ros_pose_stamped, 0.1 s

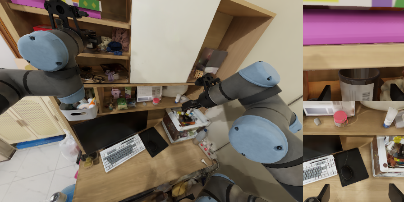R 376 -362 645, 50 1 -87, 1 -100 -1, 87. L 675 119 883, 100 -9 0, -9 -100 0, 88. Camera 76 0 971, 72 -33 -61, -29 -94 15
right_pose: {position: {x: 0.3757, y: -0.3616, z: 0.6449}, orientation: {x: -0.966, y: -0.004, z: -0.258, w: 0.006}}
right_gripper: {position: 0.0874}
left_pose: {position: {x: 0.6752, y: 0.1191, z: 0.8832}, orientation: {x: 0.707, y: -0.032, z: 0.706, w: 0.030}}
left_gripper: {position: 0.0876}

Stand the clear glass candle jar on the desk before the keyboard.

left_pose: {position: {x: 0.6903, y: 0.1175, z: 0.8832}, orientation: {x: 0.707, y: -0.032, z: 0.706, w: 0.031}}
